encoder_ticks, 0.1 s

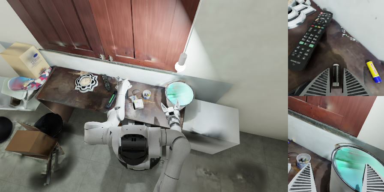R joints -155 17 3 -166 -29 -18 27, 361 -252 293, 93 2 -37, 14 -94 30, 119. L joints 54 -18 -10 -59 -22 37 55, 675 238 23, 44 37 -82, 65 -76 0, 28. Camera -200 -41 1403, 49 0 -87, 2 -100 1
284,2245,2083,155,1722,1847,2359,119,2662,1847,1935,1375,1800,2463,2673,28

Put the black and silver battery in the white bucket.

284,2245,2083,155,1722,1847,2359,119,2664,1853,1936,1375,1800,2466,2664,22
